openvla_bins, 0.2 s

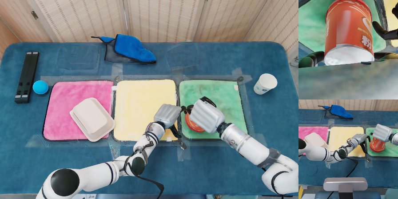R 206 44 761, 25 -5 97, -88 -43 21, 82, tips -6 82 138, -14 152 146, -20 83 87, -35 85 76, -54 85 73. L 132 101 836, 69 47 55, 28 -88 39, 94, tips 5 73 143, 15 156 148, 23 82 86, 33 89 71, 50 88 64. Camera 850, -2 -41 -91

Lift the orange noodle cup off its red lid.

128 128 128 128 128 128 102 128 128 128 128 128 128 128 128 128 128 128 128 128 128 128 130 128 128 128 128 128 255 128 128 128 128 128 128 128 128 128 128 128 128 128 128 128
